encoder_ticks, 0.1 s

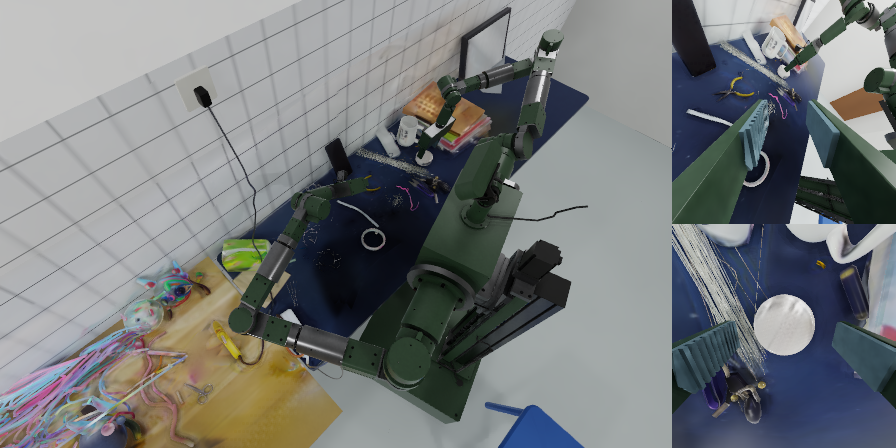R joints 52 15 -57 -126 89 75 62, 259 -521 68, 13 -4 -99, -28 -96 0, 85. L joints 2 77 -15 -102 -111 47 -23, 354 -88 252, -22 -84 -50, -77 -16 61, 36. Camera 51 574 1162, 27 -45 -85, -86 -51 0
2643,2217,1402,614,3062,2901,2749,85,2067,2929,1879,892,788,2583,1784,36

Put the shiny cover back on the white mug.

2629,2219,1397,613,3048,2883,2756,86,2067,2929,1879,892,788,2583,1784,36
